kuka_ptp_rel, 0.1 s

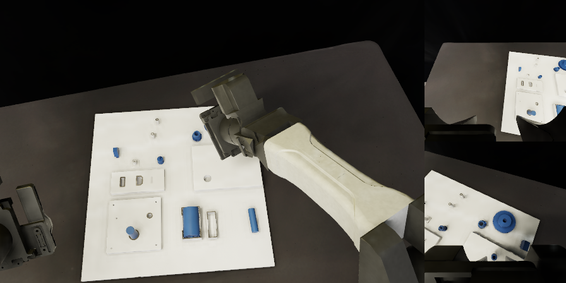R joints 17 115 88 -27 1 -1, 467 -115 67, 57 15 -81, 29 -96 2, 33. L joints 0 74 71 -42 0 1, 336 251 209, 71 0 -70, -1 -100 -1, 74. Camera 146 -1 754, 44 -11 -89, -25 -97 -1

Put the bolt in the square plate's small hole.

R: PTP_REL {A1 0.04, A2 0.14, A3 -0.48, A4 0.57, A5 0.09, A6 0.00}
